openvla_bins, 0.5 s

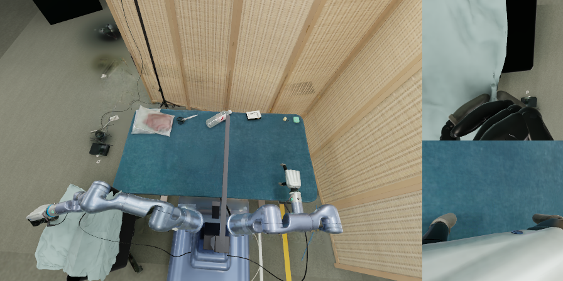R 432 210 1200, -36 -4 93, 10 -99 0, 100, tips -5 72 141, -10 160 142, -27 84 109, -35 83 78, -49 87 64. L -818 408 997, -11 45 89, -99 -15 -5, 9, tips 18 92 109, 45 108 138, 49 71 98, 49 79 70, 60 81 55. Camera 1343, 1 -45 -89

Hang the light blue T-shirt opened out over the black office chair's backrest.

128 128 128 128 128 128 255 128 128 128 128 128 128 128 128 128 128 128 128 128 128 128 134 136 143 127 135 125 0 128 128 128 128 128 128 128 128 128 128 128 128 128 128 128
